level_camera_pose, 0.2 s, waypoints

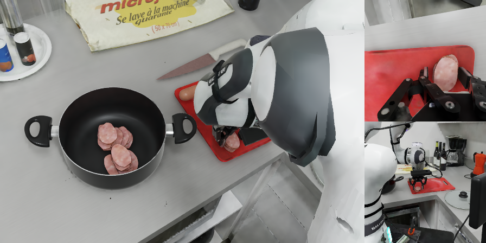R 216 840 547, 0 100 0, -91 0 -42, 56. Camera 857, 9 81 57, 99 -10 0
R554710387500600500409500458056

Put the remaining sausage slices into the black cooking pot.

R554709386500600499409500459047
